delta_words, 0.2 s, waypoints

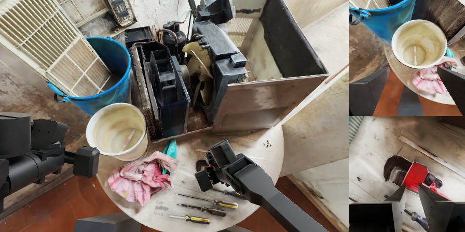R 158 667 112, -8 96 27, 93 -3 38, 20. L -253 435 130, 10 84 54, 98 0 -19, 85. Camera 728, 0 89 46, 100 0 0

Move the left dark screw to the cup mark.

R left 91 down 9 near 37 tipnear 1 ccw 21 open 1 L right 0 tipaway 0 open 1
